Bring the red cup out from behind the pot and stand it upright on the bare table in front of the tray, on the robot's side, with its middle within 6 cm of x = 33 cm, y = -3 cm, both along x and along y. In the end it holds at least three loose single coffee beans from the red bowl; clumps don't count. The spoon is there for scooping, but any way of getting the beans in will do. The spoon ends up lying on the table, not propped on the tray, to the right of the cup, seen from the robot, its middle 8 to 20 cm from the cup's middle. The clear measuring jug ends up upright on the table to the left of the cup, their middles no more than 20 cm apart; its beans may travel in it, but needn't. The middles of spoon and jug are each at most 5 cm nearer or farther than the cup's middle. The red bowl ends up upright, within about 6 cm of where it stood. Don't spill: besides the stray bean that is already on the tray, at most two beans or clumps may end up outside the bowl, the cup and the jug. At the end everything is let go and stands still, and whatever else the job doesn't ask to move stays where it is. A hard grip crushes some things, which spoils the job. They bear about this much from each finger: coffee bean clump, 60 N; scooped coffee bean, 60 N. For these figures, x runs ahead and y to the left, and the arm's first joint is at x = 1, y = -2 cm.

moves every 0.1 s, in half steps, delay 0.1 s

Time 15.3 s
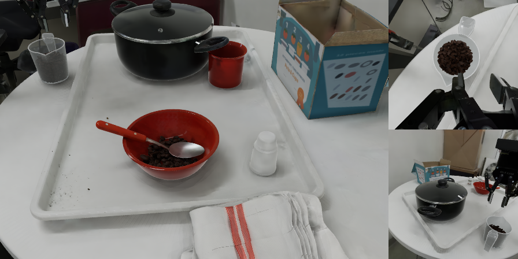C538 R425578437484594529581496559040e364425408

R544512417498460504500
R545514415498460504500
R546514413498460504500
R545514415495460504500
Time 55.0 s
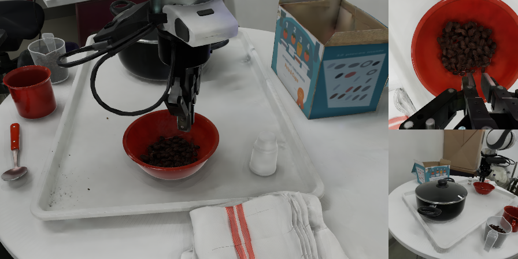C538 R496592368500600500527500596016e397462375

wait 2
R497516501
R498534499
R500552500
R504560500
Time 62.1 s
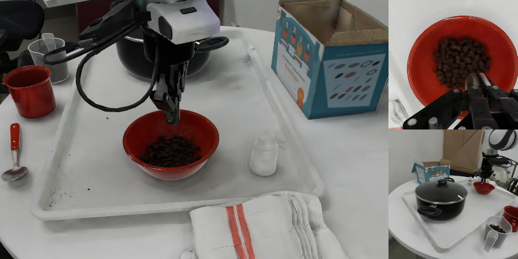C538 R489592373499600501525499597007e394457376

R391466546499496497493
R391470548499494497493
R410474541
R410476541497494496493
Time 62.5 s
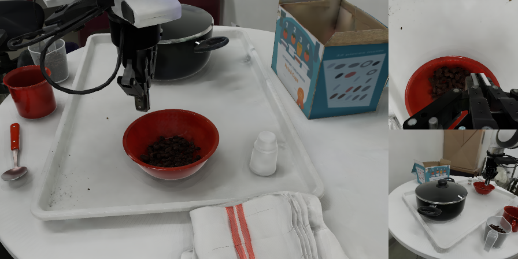C538 R474590379498600501521499598007e387447379

R410476541497492496493
R404476544497490496493
R419478536497492496493
R419476536497490496493
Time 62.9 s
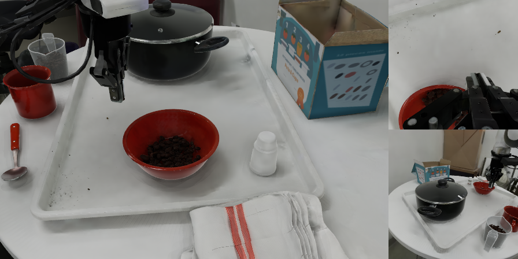C538 R464589385498600502517498598007e383442381

R417476537496490495493
R409478542496488495493
R423478534496490495493
R419478536497490496493
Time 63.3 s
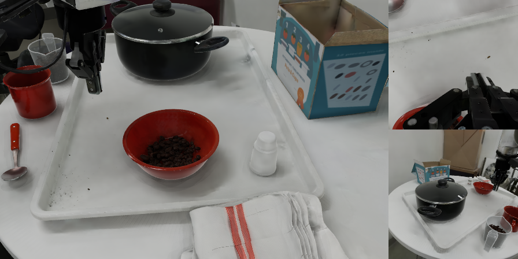C538 R452588391498600502512499599007e377436384

R419476536497490496493
R412476542497488496493
R426478533496488495493
R423478534496486495493
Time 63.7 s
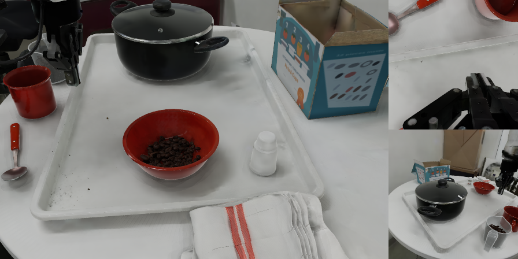C538 R440588397498600502508498600007e373432388

R421478533497486494493
R414478538497486494493
R428478529497488494493
R425484530496486495493
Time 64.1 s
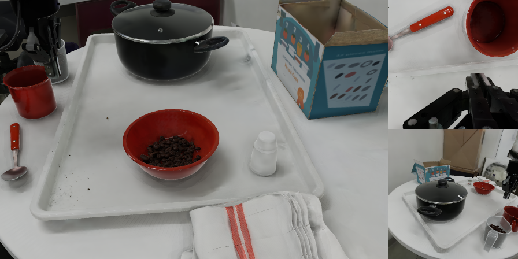C538 R431587402498600502503498600007e368429391

R423490529496486495493
R430496529496488495493
R440512527497490494493
R453522525497492494493
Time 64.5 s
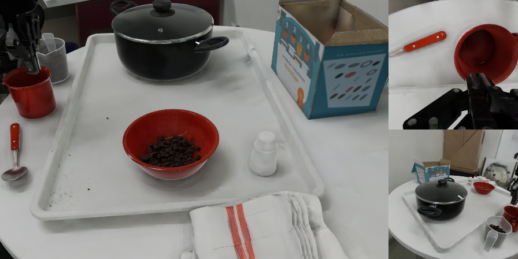C538 R419588406498600501496499600007e365427394

R467524519498496495493
R481530519
R493534517
R500536516
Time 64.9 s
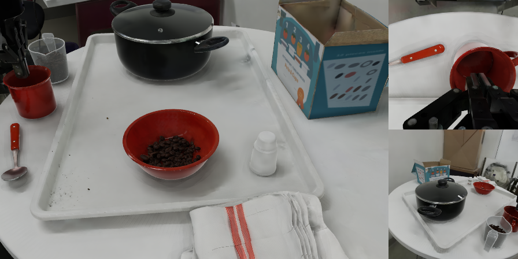C538 R414591407499600499493500600007e368428395

R506536514
R510530515
R511528513
R511526513
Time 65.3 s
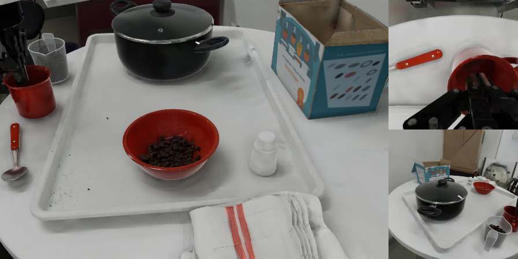C538 R413595407499600500493500600007e372430395

R510526510
R510526510
R510520512
R510514512
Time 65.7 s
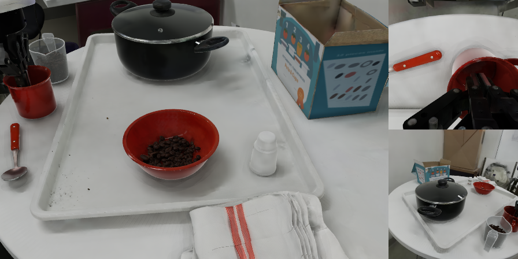C538 R413598407499600500494500600007e376432396

R510508512501502498514
R508506511501502498510
R508504511501502498509
R506504510
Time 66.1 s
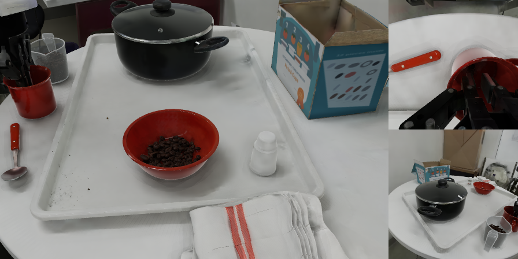C538 R414599408499600499494500600018e378434397

R505504507
R504504505
R503502504
hold
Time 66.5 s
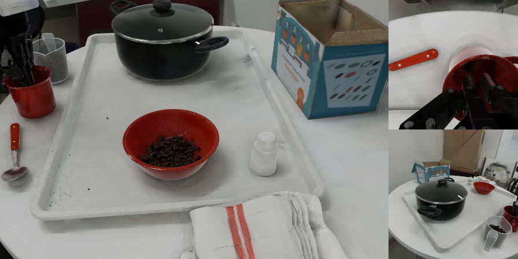C538 R414599409500600500494500600016e379434397

hold
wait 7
R500480500
R500460500
R500432496
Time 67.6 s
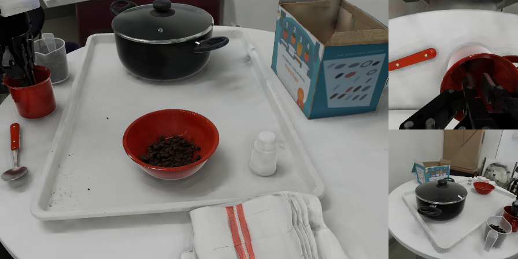C538 R415599411500600501495499600016e377433396

R495410484
R503406468495494502500
R511412454493490501500
R528440443492486502500
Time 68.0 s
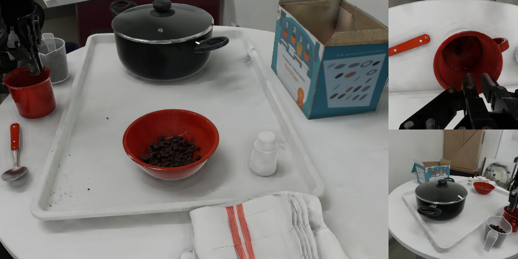C538 R420588411501600503496497600016e367428394

R545464438492486502500
R547484446495486504500
R563498450498486504500
R572508454500486504500
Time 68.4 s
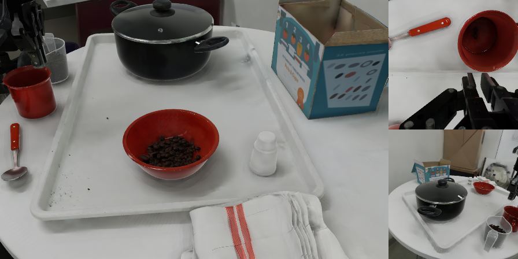C538 R428583403502600499491501600016e363426395

R581516455502486505500
R586522453503486506500
R589526452503484506500
R589526452503484506500
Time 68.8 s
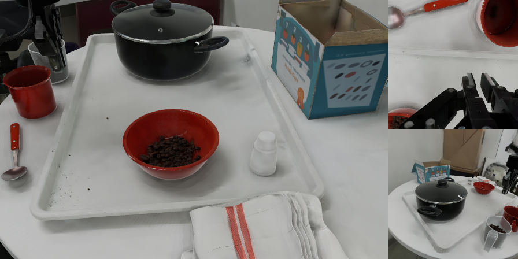C538 R440583398502600499486501599016e368429390

R590526450502484505500
R592526451502484505500
R592526451502484505500
R591526453502484505500
